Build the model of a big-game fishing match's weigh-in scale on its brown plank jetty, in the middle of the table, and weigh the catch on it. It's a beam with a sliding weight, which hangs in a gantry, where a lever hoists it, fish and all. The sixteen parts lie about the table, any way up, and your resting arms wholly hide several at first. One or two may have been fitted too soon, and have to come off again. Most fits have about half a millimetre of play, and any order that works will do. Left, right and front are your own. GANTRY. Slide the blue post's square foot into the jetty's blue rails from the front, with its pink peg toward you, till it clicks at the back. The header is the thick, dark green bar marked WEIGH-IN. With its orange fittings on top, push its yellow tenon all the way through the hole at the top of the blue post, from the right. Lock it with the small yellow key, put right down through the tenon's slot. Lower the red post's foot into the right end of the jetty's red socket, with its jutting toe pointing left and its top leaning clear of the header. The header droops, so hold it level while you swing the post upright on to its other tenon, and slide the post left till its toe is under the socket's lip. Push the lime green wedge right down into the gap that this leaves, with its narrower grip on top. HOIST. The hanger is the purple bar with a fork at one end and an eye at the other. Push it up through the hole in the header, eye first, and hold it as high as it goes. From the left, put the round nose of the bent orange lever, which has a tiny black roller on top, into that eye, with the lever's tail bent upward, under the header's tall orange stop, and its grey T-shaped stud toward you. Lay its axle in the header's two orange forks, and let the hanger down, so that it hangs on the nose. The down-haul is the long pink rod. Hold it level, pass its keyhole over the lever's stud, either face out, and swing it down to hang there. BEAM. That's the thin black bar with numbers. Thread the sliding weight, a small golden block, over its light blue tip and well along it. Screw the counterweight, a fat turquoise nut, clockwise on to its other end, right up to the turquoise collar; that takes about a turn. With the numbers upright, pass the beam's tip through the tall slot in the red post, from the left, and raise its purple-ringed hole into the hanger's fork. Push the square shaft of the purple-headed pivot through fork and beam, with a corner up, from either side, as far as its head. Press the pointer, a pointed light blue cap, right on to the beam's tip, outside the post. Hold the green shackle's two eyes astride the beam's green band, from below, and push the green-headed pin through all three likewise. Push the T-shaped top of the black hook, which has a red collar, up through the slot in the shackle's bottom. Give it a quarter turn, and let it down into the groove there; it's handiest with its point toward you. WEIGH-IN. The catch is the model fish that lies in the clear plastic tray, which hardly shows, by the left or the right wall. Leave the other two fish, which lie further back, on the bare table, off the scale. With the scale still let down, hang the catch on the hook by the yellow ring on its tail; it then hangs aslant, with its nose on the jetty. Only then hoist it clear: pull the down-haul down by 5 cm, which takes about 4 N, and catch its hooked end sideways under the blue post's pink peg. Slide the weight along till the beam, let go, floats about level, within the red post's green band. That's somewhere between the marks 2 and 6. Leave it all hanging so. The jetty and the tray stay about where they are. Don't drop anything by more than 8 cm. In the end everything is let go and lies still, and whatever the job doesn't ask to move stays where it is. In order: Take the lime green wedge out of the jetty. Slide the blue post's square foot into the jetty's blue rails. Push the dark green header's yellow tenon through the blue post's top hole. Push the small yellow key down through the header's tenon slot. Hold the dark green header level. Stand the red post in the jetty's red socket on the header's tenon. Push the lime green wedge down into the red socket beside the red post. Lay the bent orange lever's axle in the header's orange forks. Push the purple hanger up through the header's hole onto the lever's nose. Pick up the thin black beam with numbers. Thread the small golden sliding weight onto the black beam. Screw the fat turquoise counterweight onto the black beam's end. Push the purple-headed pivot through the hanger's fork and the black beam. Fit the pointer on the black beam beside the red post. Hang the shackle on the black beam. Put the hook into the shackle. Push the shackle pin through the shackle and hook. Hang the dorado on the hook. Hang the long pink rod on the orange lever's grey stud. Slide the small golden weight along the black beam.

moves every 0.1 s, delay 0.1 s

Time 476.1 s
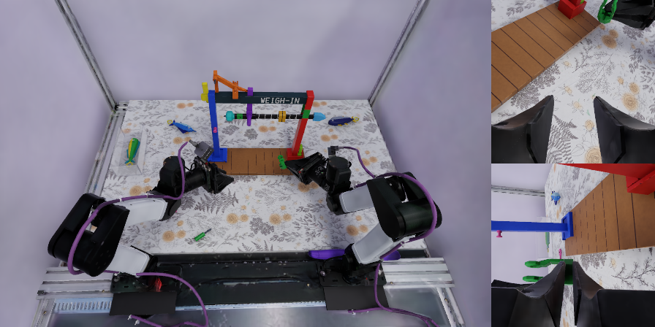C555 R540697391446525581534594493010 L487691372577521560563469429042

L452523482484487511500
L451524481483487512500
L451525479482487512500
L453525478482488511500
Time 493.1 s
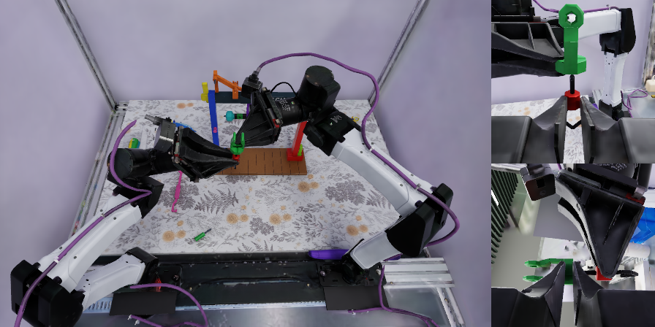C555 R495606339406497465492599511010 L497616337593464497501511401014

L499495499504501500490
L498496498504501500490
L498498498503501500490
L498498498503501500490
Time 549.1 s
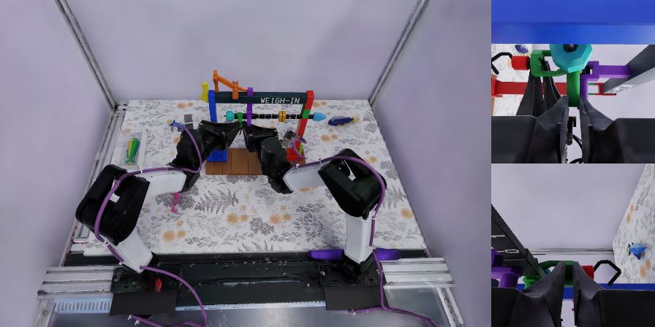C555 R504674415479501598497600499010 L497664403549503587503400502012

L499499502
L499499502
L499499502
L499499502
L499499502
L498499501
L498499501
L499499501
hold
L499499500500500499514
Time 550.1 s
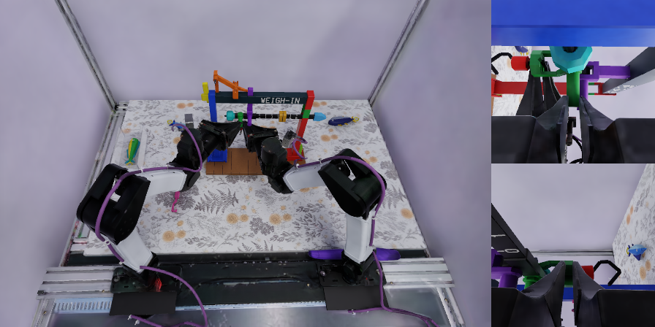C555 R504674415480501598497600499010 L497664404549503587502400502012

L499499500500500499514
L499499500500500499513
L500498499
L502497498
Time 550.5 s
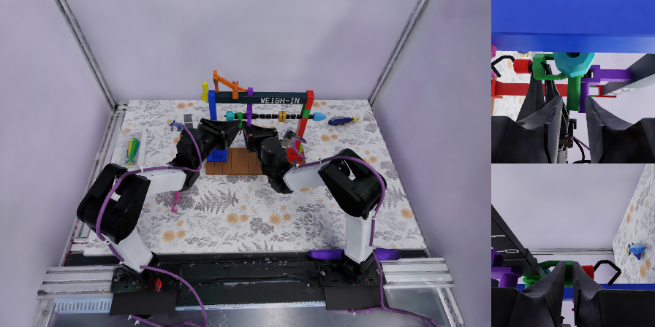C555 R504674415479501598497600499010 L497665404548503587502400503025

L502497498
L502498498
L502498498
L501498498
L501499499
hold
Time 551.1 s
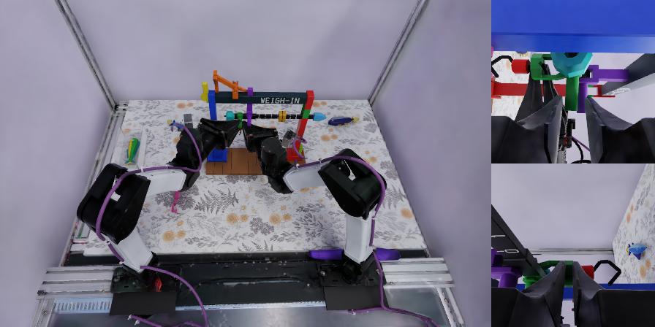C555 R504674415479501598497600499010 L497664404548503588501400502025

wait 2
L496500492
L493499486
L490500482
L491500483
L491499485
L492501487
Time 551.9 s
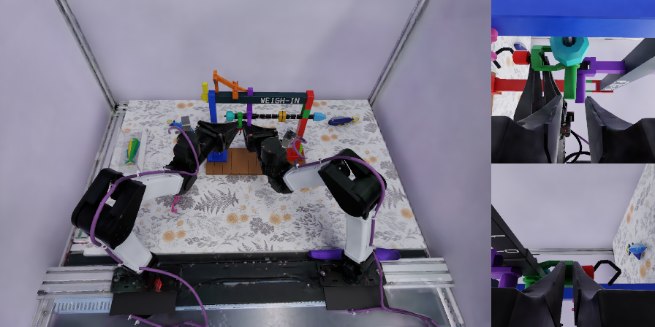C555 R504674415479501598497600499010 L495663401548502588501400501025

L491504486
L491504486
L491504486
L491504487
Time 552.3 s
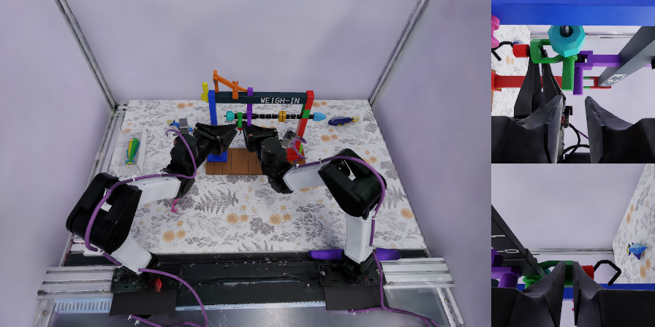C555 R504674415479501598497600499010 L494663398548502588501400501025

L492504488
L494504491
L495504494
L496506495
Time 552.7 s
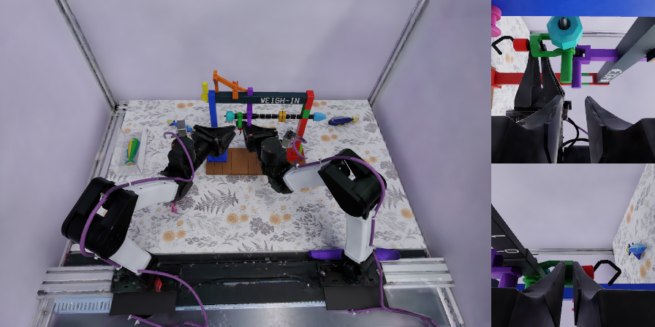C555 R504674415479500598497600499010 L493663396548501588501400501025

L496506495
L496506495
L496505496
L497502498
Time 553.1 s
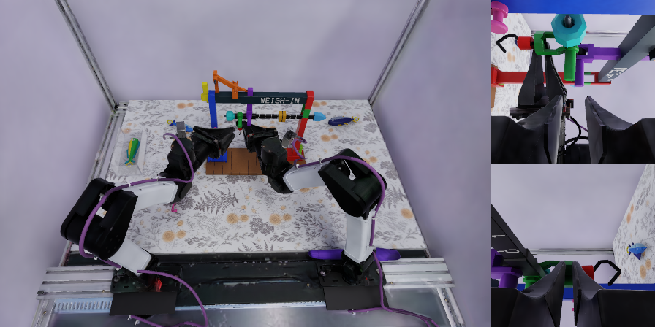C555 R504673415479500598497600499010 L492664395548502588501400502025

L498501499
L499502500
L500502499
L500502500
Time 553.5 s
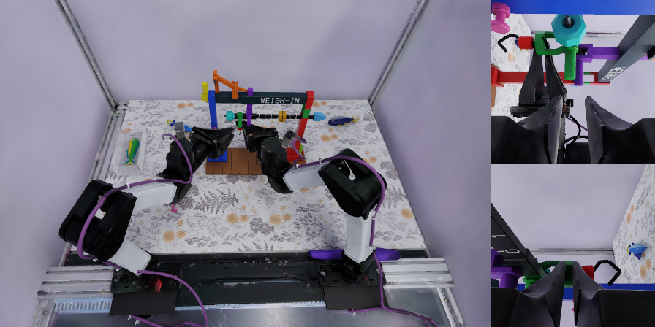C555 R504673415479500598497600499010 L492663395548502588501400501025

L500502500
hold
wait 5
R500501500500500500514
R500501500500500500510
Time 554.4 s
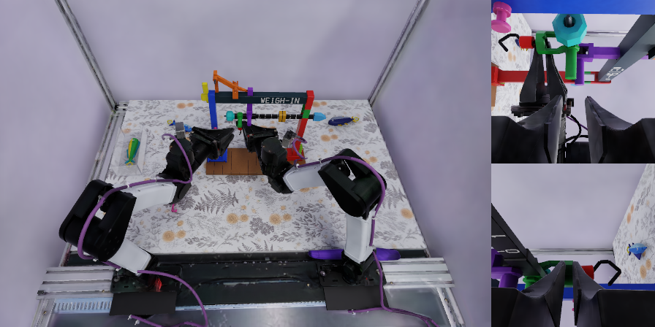C555 R504673415479500598497600499010 L492664395548502587501400502025

R500500500500500500509
R500502500
R500503500
R500503500
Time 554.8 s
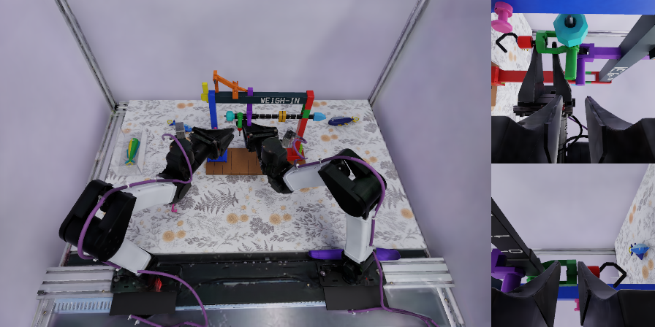C555 R504673415479500598497600499020 L492664395548502587501400502025

R500503500
R500503500
R500503500
R500503500
R500503500
R500503500
R500503500
R500503500
R500503500
R500503500
R500502500
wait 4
R502501492
R503501485
R504501480
R507500483
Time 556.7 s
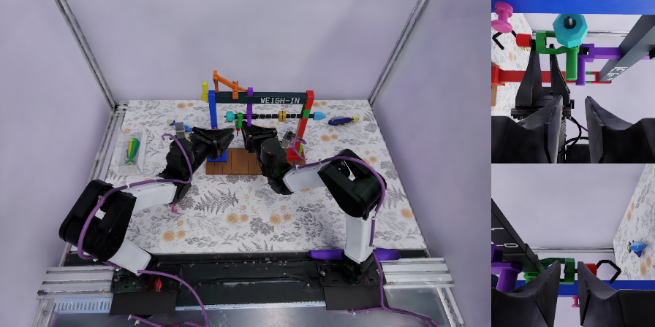C555 R503675412477501597498600498019 L492664395548502587501400502025

R509494487
R509494489
R509494488
R508495487
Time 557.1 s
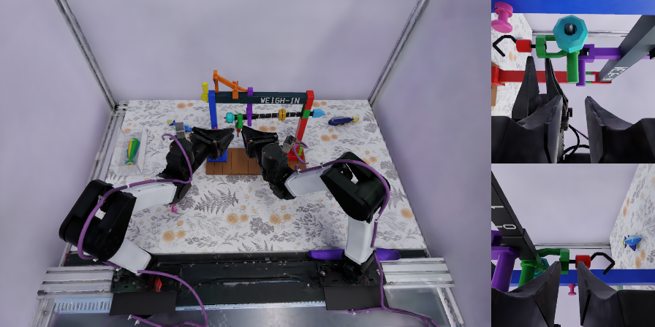C555 R504676409477502597499600497019 L492664395548502587501400502025

R508492487
R509489488503502502500
R509488490503502502500
R508487494503502503500
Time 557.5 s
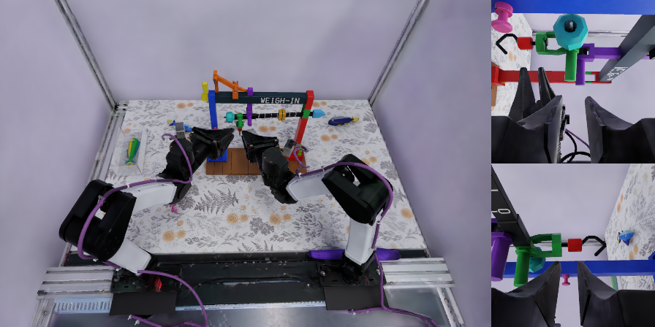C555 R504677405476504597500600496019 L492664395548502587501400502025

R508487496503502503500
R507487497503502503500
R507488497503502503500
R507488498503502503500
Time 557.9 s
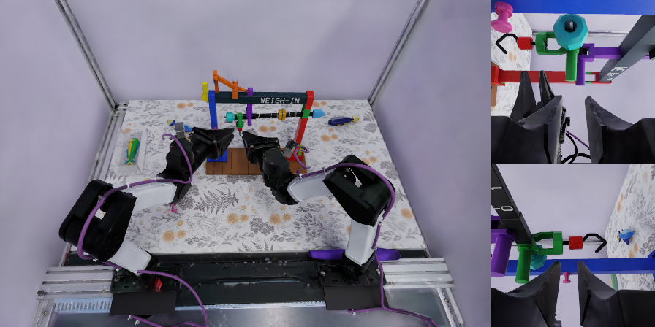C555 R504676405477503597500600497019 L492664395548502587501400502025

R506489498503502502500
R504492499502502502500
R503496500
hold
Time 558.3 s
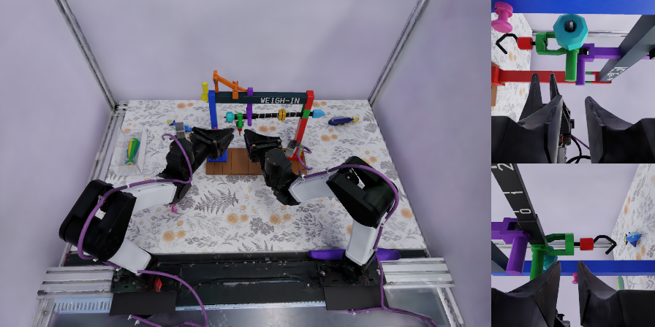C555 R506673405479500598497600499019 L492664395548502587501400502025

hold
R499502500
hold
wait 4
L487505502498502507517
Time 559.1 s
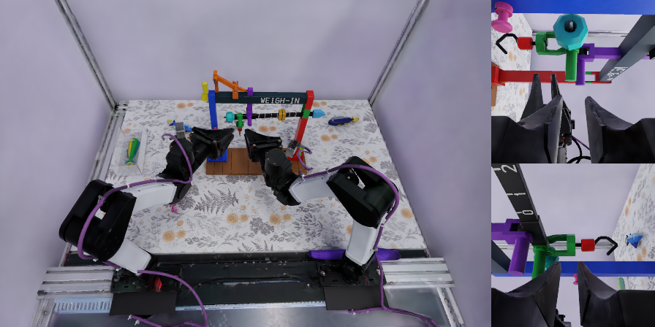C555 R506673405479500598497600499019 L492664395548502587501400502025

L473510505495504513517
L461513506493506519512
L458510504492509521500
L474504500495511517500
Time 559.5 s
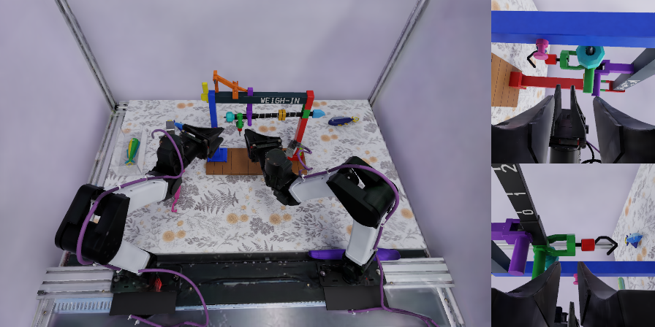C555 R506673405479500598497600499019 L479668398546515587514401510041

L477508497493513518500
L476514496492514520500
L478511496493512517500
L473510498493512518500
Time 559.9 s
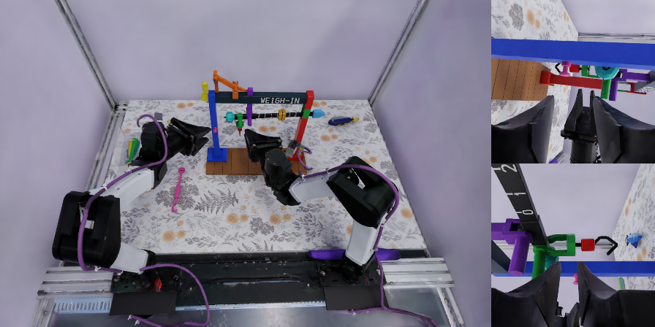C555 R506673405479500598497600499019 L469670400549529582530406515041

L471515497491513519500
L476514497492511517500
L471517499491511518500
L470522496489512519500
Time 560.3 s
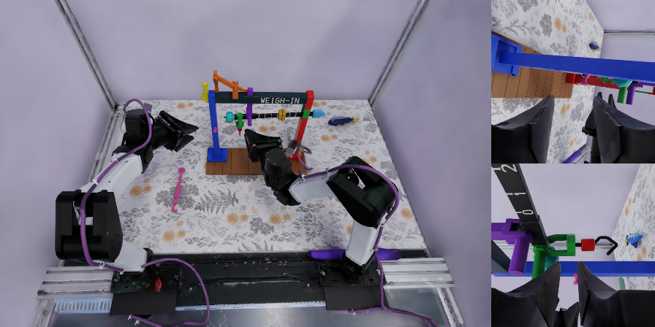C555 R506673405479500598497600499019 L459672401548542577546413518041

L474518497490511516500
L469518498490511517500
L468519495489512519500
L474516496490511516500
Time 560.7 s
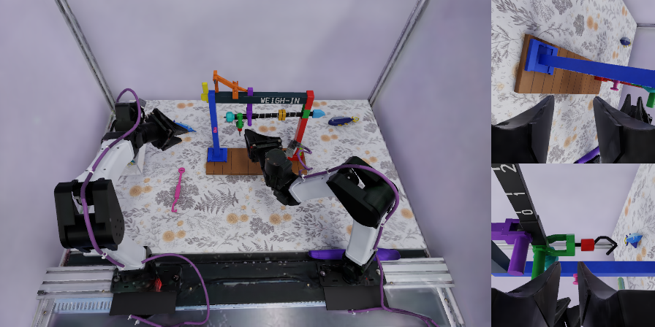C555 R506673405479500598497600499019 L449676402544557570561424523041

L469516496490511517500
L466519494489511518500
L469516496490509516500
L464518497490509518500
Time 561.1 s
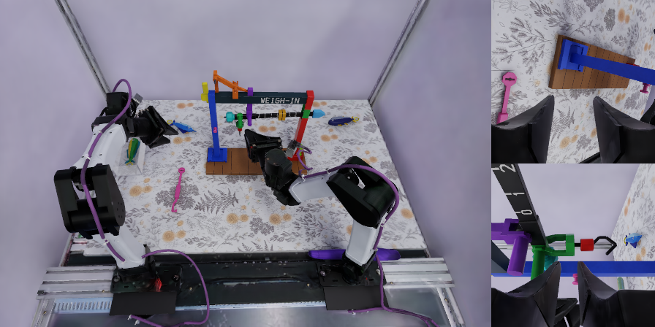C555 R506673405479500598497600499019 L439679404540568561574436522041

L462519496489509520500
L467516496490508517500
L462517497489508519500
L460518495488508520500
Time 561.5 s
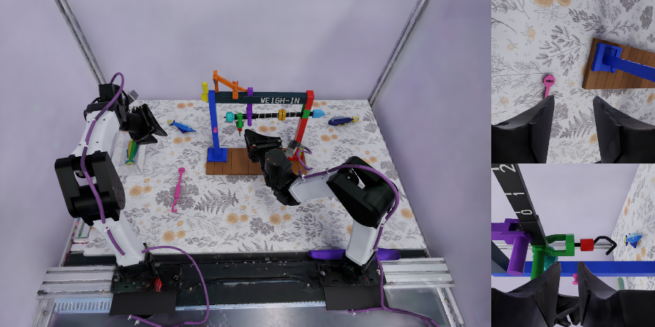C555 R506673405479500598497600499019 L429683405532578554584450521041

L465514496490507518500
L461516496489507519500
L459517494488508520500
L464513496489507517500
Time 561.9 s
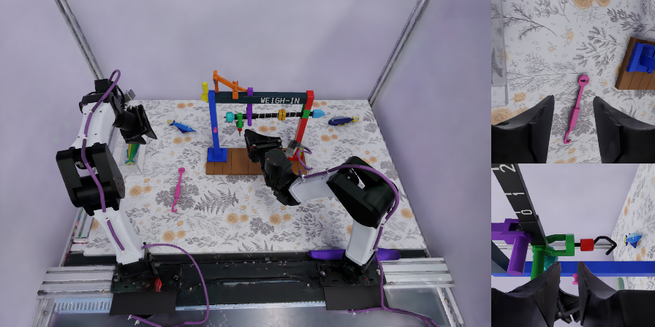C555 R506673405479500598497600499019 L419687406521586546593467519041

L460515496488507518500
L458516494487507519500
L463513495489507517500
L464514495489506517500
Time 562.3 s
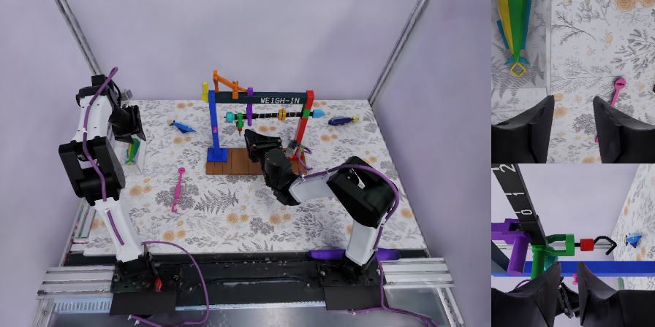C555 R506673405479500598497600499019 L408691409509592538598485515041

L467513493489506516500
L469510495490506515500
L471509495491505513500
L479506493492503509500
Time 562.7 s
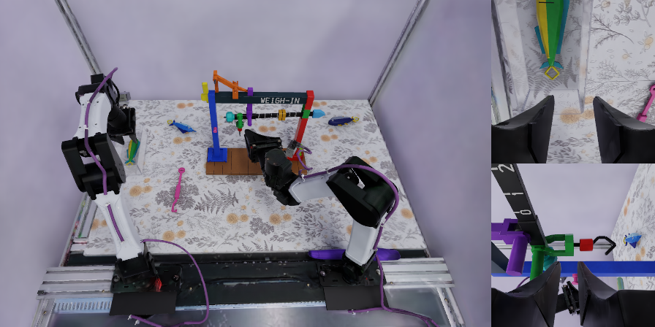C555 R506674405479501598497600499019 L400694409498595532599499510041

L486508493494502506500
L491509495495501504500
L494511496496501503500
L494514497496501502500
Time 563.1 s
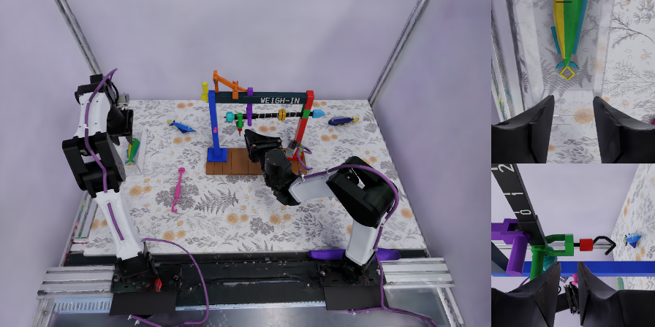C555 R506674405479501598497600499019 L397695409495595530600503509041

L495516498496500502500
L495518498496500501500
L495519498495500501500
L496516497496500501500
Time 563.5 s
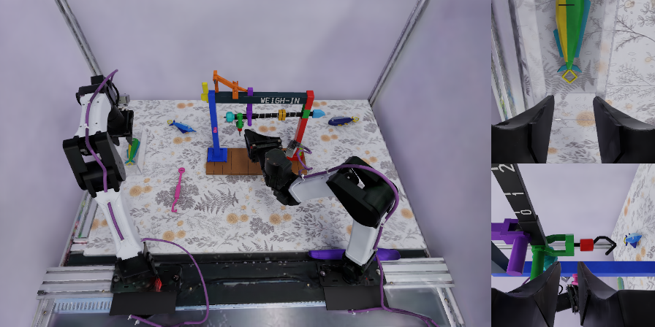C555 R506673405479500598497600499019 L396697409494595529600504508041

L496513497496500501500
L496509496497500501500
L497507496497500501500
L497507496497500501500
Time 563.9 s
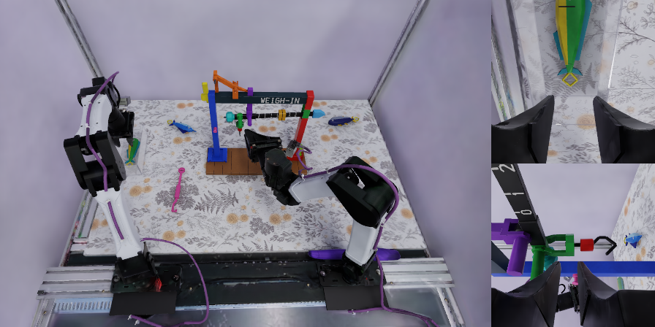C555 R506673405479500598497600499019 L396698410494596529600504508041

L497507495497500501500
L498507495497500500500
L498507496497500500500
L499505497
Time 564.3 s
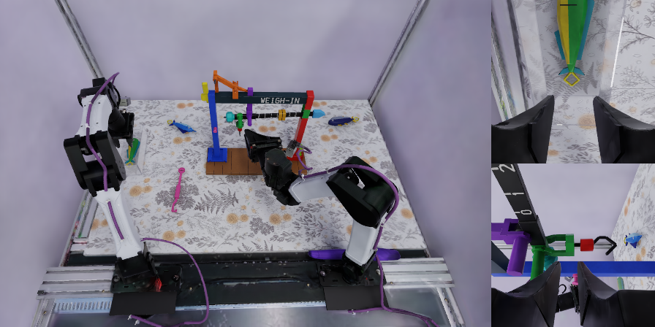C555 R506673405479500598497600499019 L395700409493596527600505508041

L500502498
hold
L501498499
L501498499
L501498499
L501498499
L501498499
L501498499
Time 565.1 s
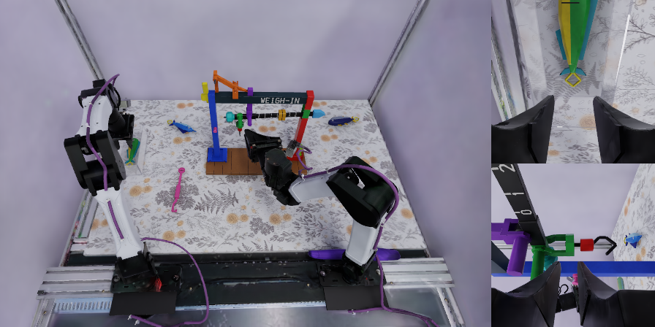C555 R506673405479500598497600499019 L395701409493596526600505508041

L501498500
L500498500
L500498501
L500498501
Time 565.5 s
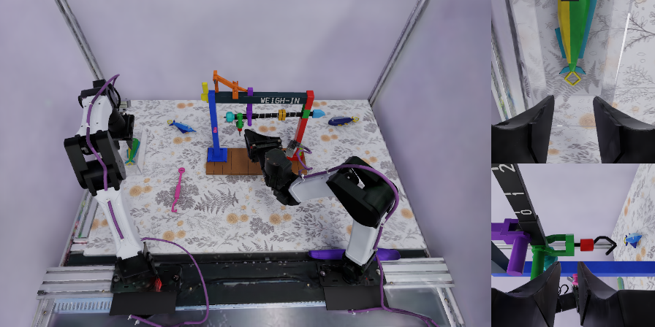C555 R506673405479500598497600499019 L395701408494597525600505508041

L500498501
L500498501
L500498501
L500498501
L499506503500500499500
L498513505500500497500
L498520507500500497500
L498527509
L500529511
L502528511
L503526509
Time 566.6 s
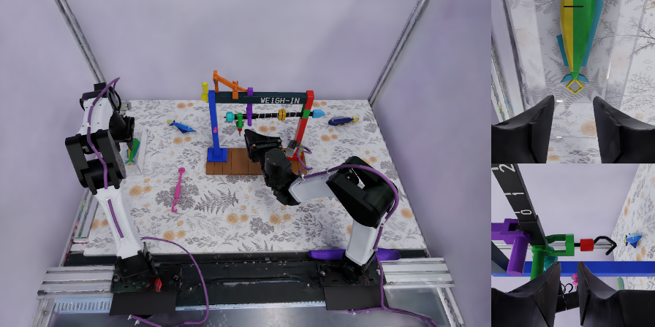C555 R506673405479500598497600499019 L394706410494597525600504508041

L503521507
L504519506
L504518506
L504520506
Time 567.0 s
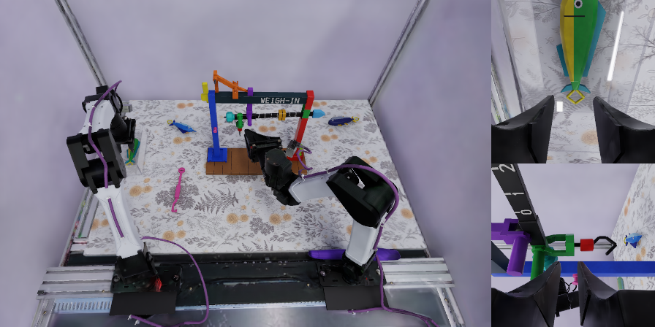C555 R506673405479500598497600499019 L394709411493597525600505509041

L505521506500500497500
L505522505499500497500
L506520504499501497500
L506516503500500497500
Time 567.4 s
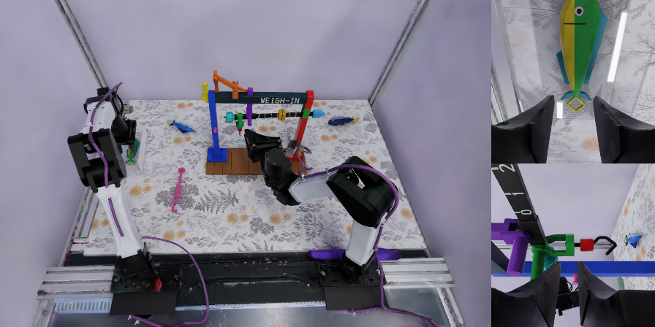C555 R506673405479500598497600499019 L394712411494597525600504508041

L506512503
L506510503
L506509503
L506508503
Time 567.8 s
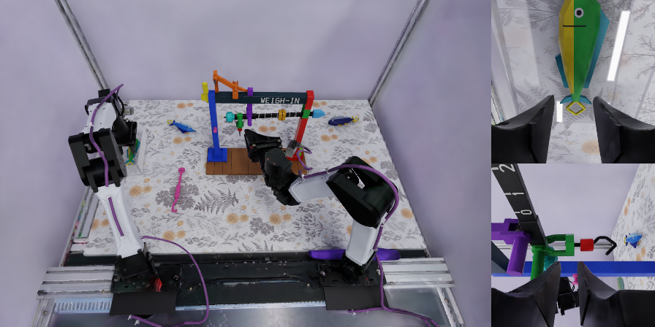C555 R506673405479500598497600499019 L394713412494597525600504508041

L505508502
L505507502
L503505501
L502503501
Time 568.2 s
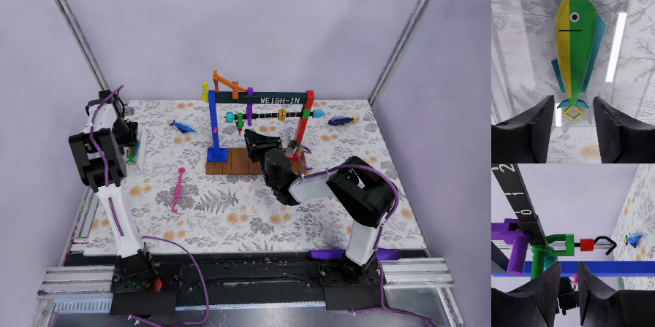C555 R506673405479500598497600499019 L394715412496597526600502508041

hold
hold
hold
L500502500
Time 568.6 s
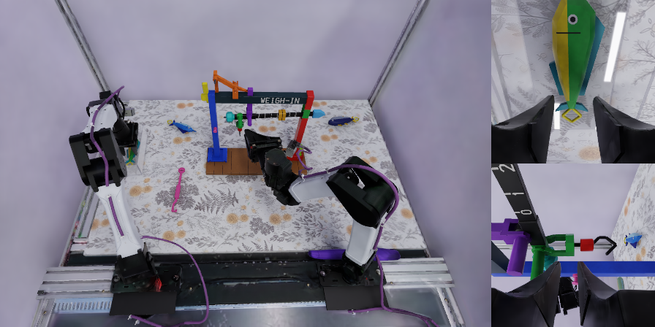C555 R506673405479500598497600499019 L395715412496597525600502509041

L500505500
L500505500
L500508499
L499509499
L499510500
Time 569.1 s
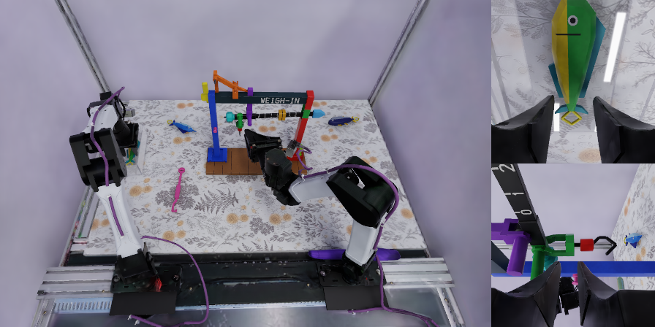C555 R506673405479500598497600499019 L395717412496597525600502509041

L499510501
L500507501
L500505500
L499502501
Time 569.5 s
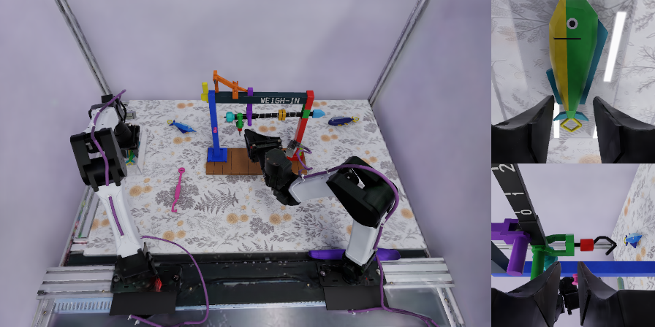C555 R506673405479500598497600499019 L395719412496597525600502509041

hold
hold
L499500500500501500460
L500500500500501500460
